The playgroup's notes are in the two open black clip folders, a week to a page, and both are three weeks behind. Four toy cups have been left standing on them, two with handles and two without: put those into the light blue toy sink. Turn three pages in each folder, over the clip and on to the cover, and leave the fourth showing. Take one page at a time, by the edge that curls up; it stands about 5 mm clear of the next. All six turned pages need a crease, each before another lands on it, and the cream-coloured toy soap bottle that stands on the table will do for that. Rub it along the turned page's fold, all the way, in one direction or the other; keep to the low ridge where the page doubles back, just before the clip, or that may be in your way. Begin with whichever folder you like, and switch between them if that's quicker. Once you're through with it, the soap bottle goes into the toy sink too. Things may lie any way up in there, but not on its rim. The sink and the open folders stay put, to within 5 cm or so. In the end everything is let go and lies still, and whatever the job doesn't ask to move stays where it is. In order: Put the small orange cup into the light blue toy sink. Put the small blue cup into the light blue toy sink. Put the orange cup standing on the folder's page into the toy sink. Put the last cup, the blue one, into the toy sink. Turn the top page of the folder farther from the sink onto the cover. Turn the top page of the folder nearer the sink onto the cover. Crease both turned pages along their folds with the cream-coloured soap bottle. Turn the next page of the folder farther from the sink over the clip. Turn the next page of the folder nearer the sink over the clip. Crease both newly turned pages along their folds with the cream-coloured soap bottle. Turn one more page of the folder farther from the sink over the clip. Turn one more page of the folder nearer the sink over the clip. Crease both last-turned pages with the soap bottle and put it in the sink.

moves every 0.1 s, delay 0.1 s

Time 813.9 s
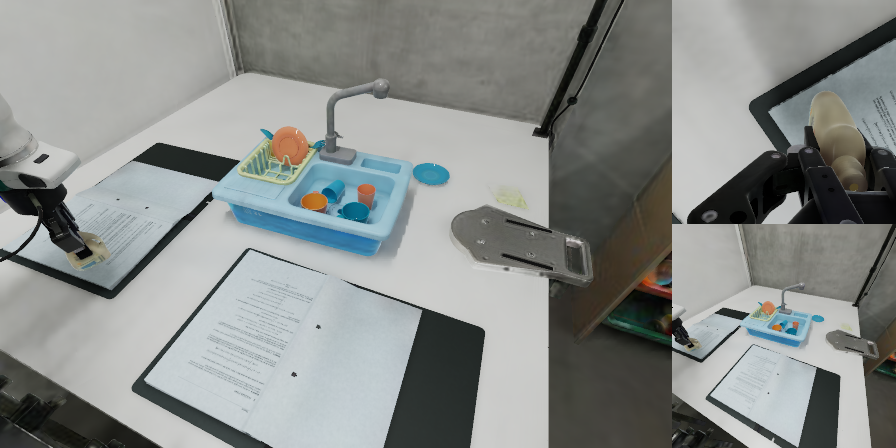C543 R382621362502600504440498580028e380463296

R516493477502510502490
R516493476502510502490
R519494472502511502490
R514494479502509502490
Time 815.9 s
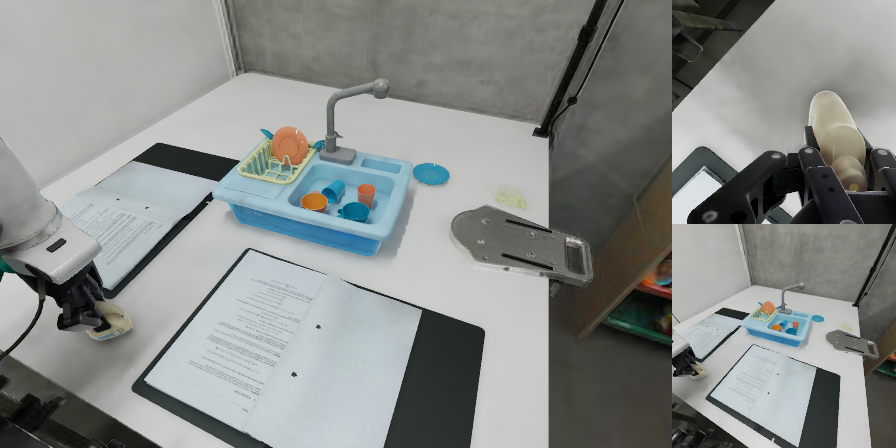C543 R402630332501600501464499593028e395463296

R497506518502500501531
R497506517502500501523
R497506515502500501514
R499506510
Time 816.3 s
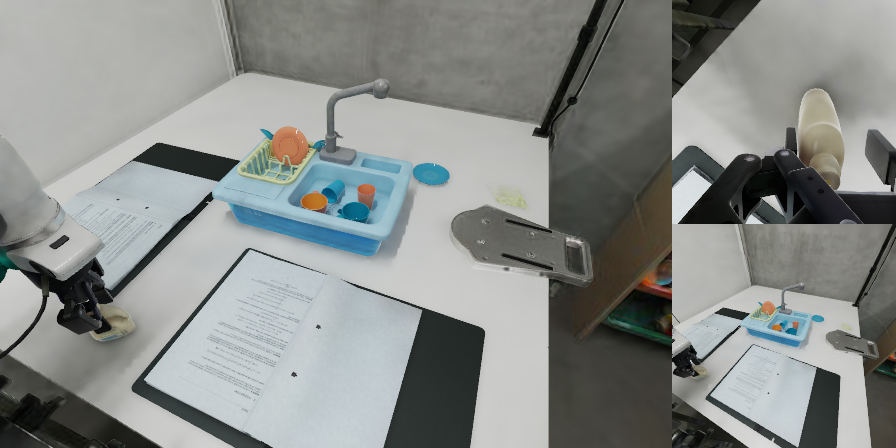C543 R401630335500600503464498593060e395464297

R500504505
R500502501
hold
R499498499
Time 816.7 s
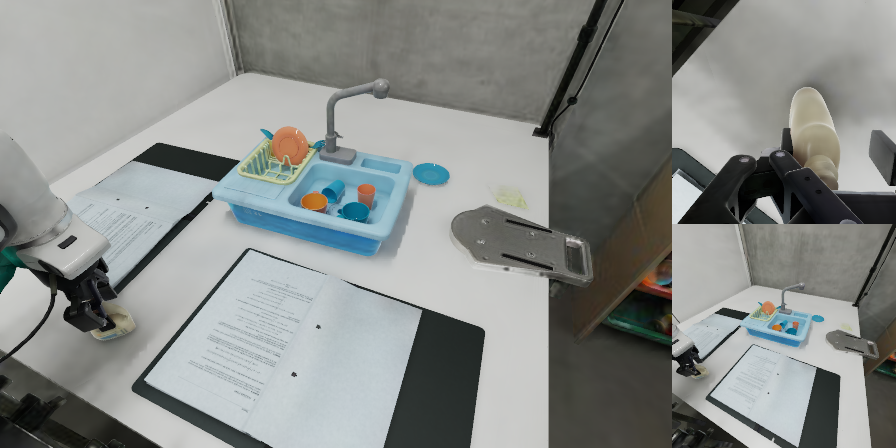C543 R401632337500600503464497593060e396465299

R499497499
R500497499
R500497499
R500486499
R500475499
R500459498
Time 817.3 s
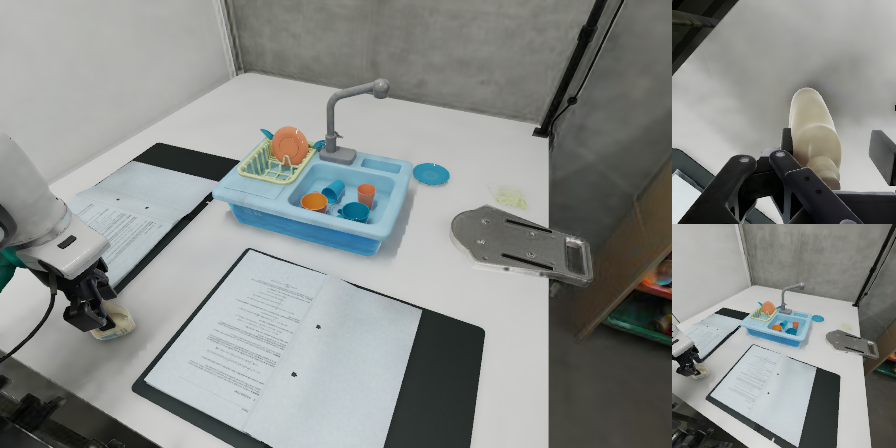C543 R401631337500600504464496593060e396464298

R500447495
R499436492498500500468
R497430490498500500468
R495445488498500500471
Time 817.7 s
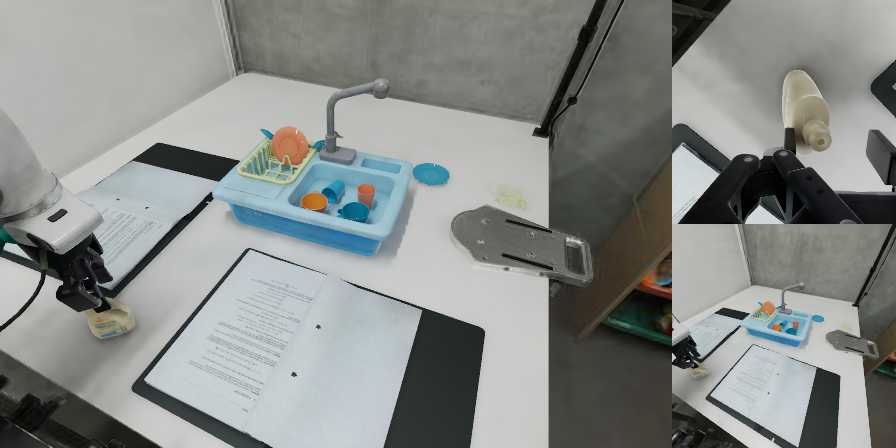C543 R402620340500600504463496593051e394457290

R494463487499501500481
R495481486498501500491
R497493486
R498498488497502500500
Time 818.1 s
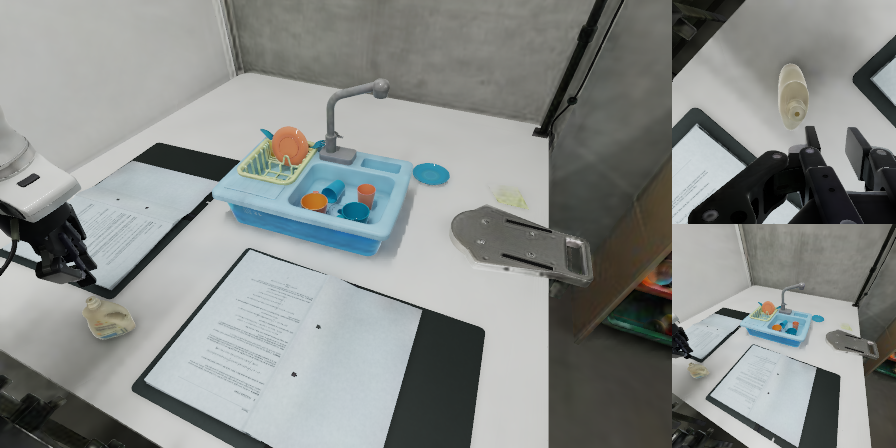C543 R401609339500600505462495592027e391449279

R498498491
R498497494
R498496497
R498496499
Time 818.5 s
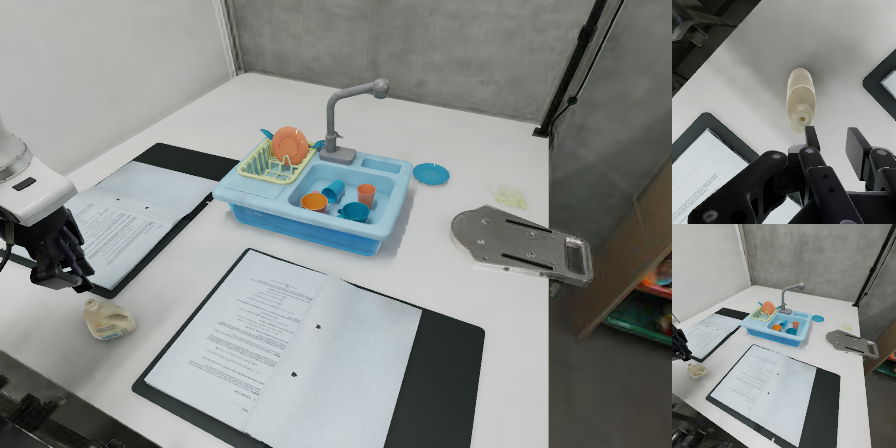C543 R401609337500600503463498593028e391449278

R499497499
hold
hold
hold
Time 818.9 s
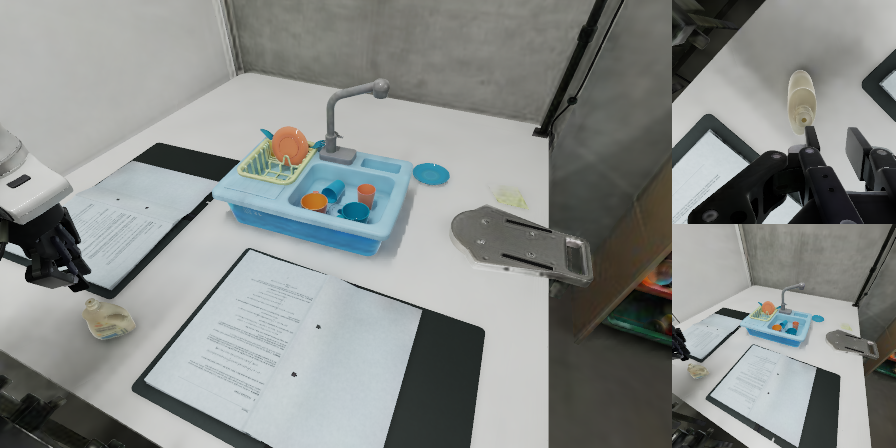C543 R401608337500600503464497593028e390448277

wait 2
R499502503501501500500e499502504
R494505510501504499500e495505509
R487510520503509499500e489511518
R477517533504514498500e480518529
R468525545506519498500e471527540
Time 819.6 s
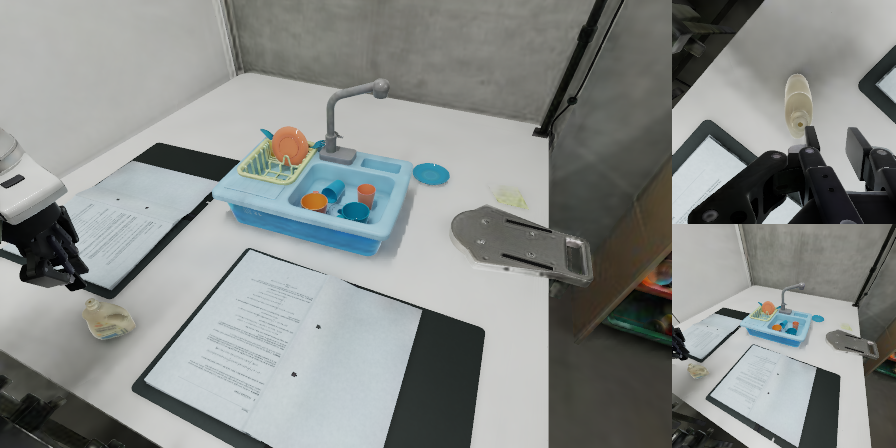C543 R399608338500600504469497595028e389448277

R460535553507523497500e461537549
R454544556508526497500e452546553
R449551555509528497500e444554553
R445555552510528498500e439559549
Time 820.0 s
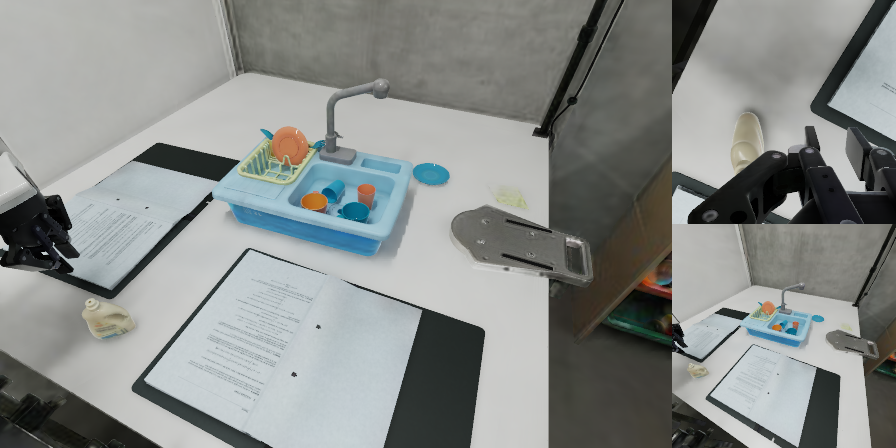C543 R386613350502600510490491599028e380454285

R444556548511528498500e436562541
R445555542512526499500e437563533
R450552536512524500500e441561525
R457547529511521500500e449557518
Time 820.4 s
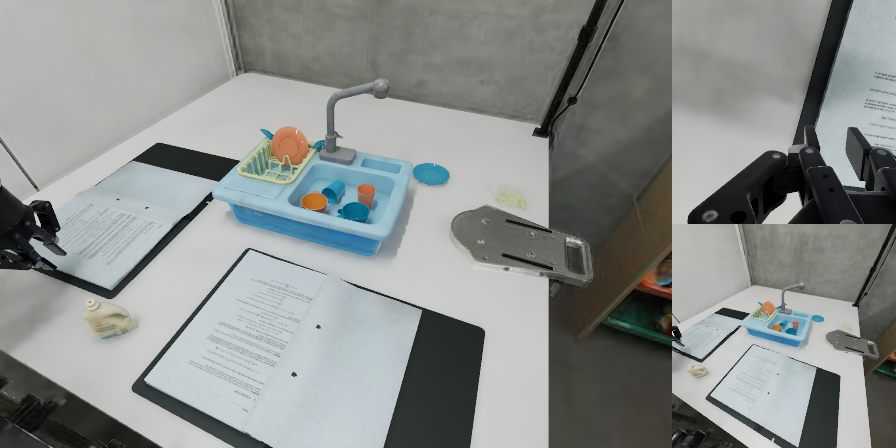C543 R365626361506598519520480596028e363468294

R466541524509517500500e459549513
R479532519507512500500e471539510
R491523515505507500500e483528509
R500516512504504500500
